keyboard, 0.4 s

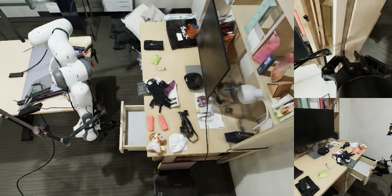R -199 1433 477, 84 45 32, -42 89 -14, 42. Camera 1275, 1 90 44, 100 -1 0

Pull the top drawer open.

> a8 r3 s1 q1 x1
